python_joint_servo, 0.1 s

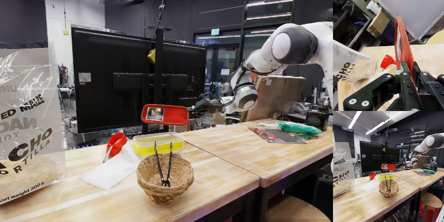R joints -7 19 -23 -110 90 93 100, 664 -53 183, 50 85 -15, 51 -44 -74, 10. Camera -32 604 345, 79 -58 -18, -59 -81 4
arm.servo_j([-0.118, 0.336, -0.395, -1.919, 1.576, 1.619, 1.743])
arm.gripper.move(0.010)

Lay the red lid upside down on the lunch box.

arm.servo_j([-0.121, 0.366, -0.394, -1.875, 1.554, 1.603, 2.143])
arm.gripper.move(0.000)
